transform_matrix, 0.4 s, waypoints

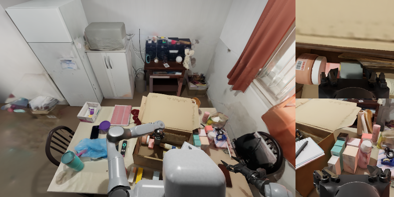R 294 -456 305, 75 30 -60, 36 -93 -2, 89. L 541 21 101, 21 0 -98, -6 -100 -1, 68. Camera -67 71 1271, 70 4 -72, 5 -100 -2
right matrix: 0.561 0.359 0.746 0.294 0.200 -0.933 0.299 -0.456 0.803 -0.018 -0.596 0.305; gripper: 0.089
left matrix: 0.976 -0.061 0.207 0.541 -0.063 -0.998 0.000 0.021 0.207 -0.013 -0.978 0.101; gripper: 0.068

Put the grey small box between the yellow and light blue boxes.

left matrix: 0.976 -0.062 0.207 0.541 -0.064 -0.998 0.001 0.021 0.206 -0.014 -0.978 0.101; gripper: 0.016
